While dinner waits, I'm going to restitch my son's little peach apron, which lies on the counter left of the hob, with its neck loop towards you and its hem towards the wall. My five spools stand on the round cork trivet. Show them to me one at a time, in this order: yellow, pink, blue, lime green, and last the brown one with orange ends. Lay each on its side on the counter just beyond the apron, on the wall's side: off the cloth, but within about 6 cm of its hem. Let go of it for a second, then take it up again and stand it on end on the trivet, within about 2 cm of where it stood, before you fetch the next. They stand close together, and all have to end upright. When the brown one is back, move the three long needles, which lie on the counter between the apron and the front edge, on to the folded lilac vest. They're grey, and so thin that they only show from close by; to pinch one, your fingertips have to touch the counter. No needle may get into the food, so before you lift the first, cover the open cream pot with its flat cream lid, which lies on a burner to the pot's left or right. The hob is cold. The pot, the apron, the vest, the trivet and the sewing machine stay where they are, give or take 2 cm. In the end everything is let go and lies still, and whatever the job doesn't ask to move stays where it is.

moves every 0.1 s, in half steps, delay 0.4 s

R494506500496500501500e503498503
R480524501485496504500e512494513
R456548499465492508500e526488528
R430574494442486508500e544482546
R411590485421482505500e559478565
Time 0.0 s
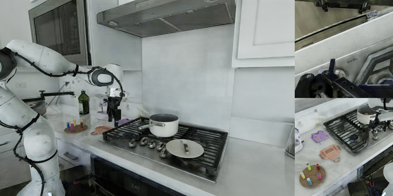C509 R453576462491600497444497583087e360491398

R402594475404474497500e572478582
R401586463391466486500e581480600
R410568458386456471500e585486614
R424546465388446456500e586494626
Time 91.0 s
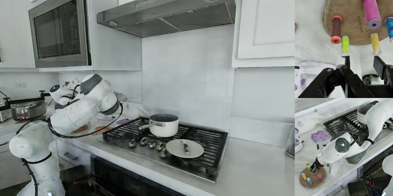C509 R359589548500576565400501498043e450527430

R520500511496482501500
R520500511496484501500
R517500510496484501500
R517500508497484503500
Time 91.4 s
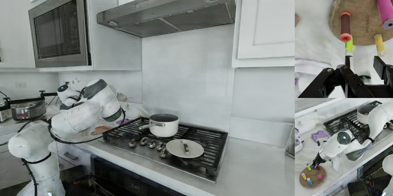C509 R363589550493576564401501487043e454533427

R518502505497484503500
R516502504497486503500
R511500501497490503500
R504500499497494503500
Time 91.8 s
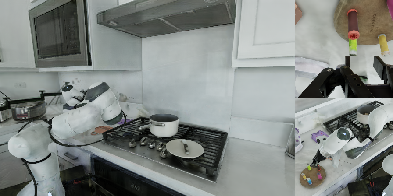C509 R365589552489577563402502481043e455536426

R501500498496494501500
R499500498496496501500
hold
hold
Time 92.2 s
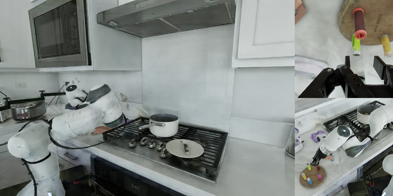C509 R367589553486577563403501477043e456538425

hold
hold
hold
hold
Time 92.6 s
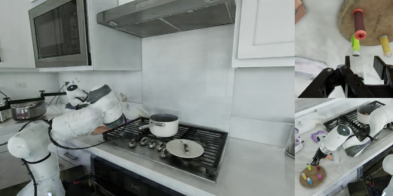C509 R367589553485577562403500476043e457538425

hold
hold
R496524516
R493542529
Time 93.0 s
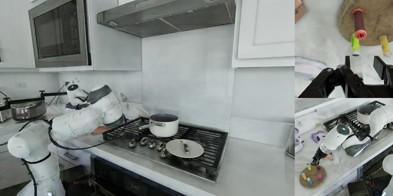C509 R367589553484577561403500475043e457539426

R490554540
R489552544504498499500
R490534538
R491526534
R491520529
R493518527
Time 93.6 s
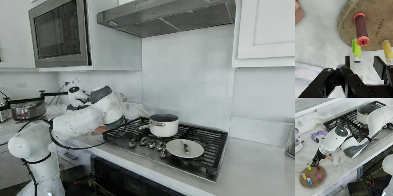C509 R367596556484579560403500474043e457540429

R492518525
R490516524
R491510519
R491510519
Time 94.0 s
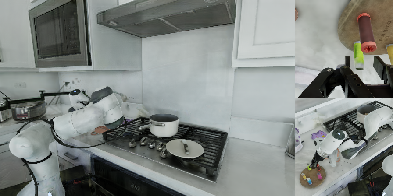C509 R366600559483579560404500473043e456541433

R491512519505502503500
R493512519
R492510517
R493506512
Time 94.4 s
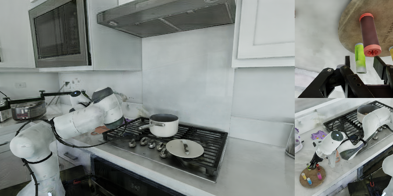C509 R365602561483579560404500473043e456542435

R492502510
R492500508
R494500508
R494500508
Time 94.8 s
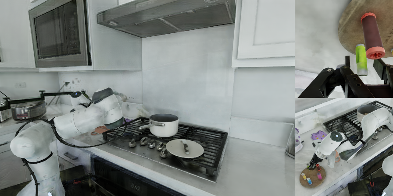C509 R365604562483578560404500472043e456543436

R493502506
R495502505
hold
hold
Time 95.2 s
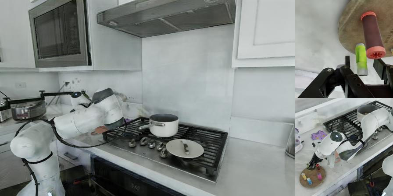C509 R365603563483578561404500473043e456544437

hold
hold
hold
hold
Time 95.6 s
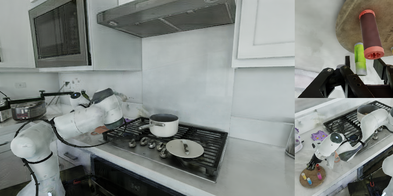C509 R364604564483577561404500473043e455544438

R501500498500500500460
R501500498500500500460
R501500498500500500462
R501500498500500500471
R501500498500500500480
R501500498500500500483
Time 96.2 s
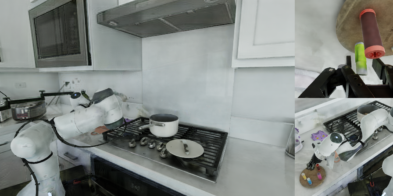C509 R364604564483577561404500474030e455544438

R501500498500500500483
R501500498500500500483
hold
hold
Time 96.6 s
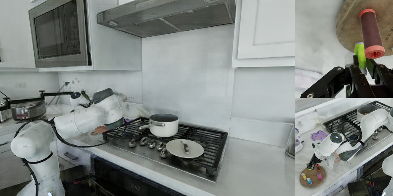C509 R365604564483577562404500474017e455543438

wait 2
R499490498499498496490
R499480498
R506452498500496484490
R514430498498494471490
R545428498497494457490
R572436499494494448490
R575456500495496452490
R588482503495496450490
R597502505494496446490
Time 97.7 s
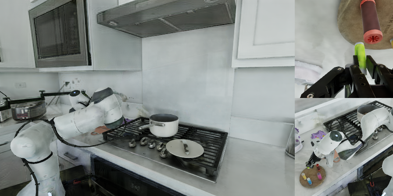C509 R365596564486577563404506471017e455541436

R584510504494496454490
R591512506495496450490
R598514511495496443490
R605518511497494436490
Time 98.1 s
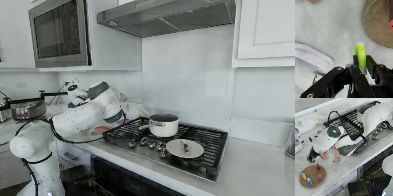C509 R375592564500578563408526469017e453534434

R605518513496494433490
R601518512489492437490
R596516509480492441490
R590512511466492451490
